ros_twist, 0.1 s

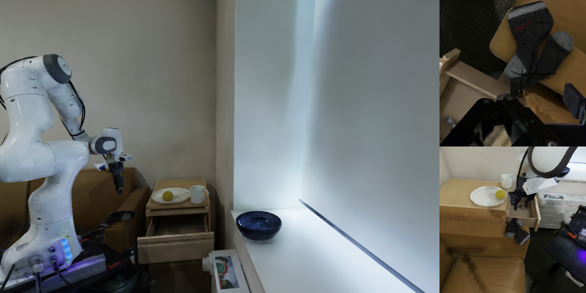R 376 298 329, 4 0 -100, 27 96 1, 57. Camera -199 -850 737, 78 61 -14, 61 -79 0

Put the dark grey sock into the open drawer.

twist: {linear: {x: -0.002, y: -0.005, z: 0.003}, angular: {x: 0.00, y: 0.02, z: -0.04}}
gripper: {position: 0.057}
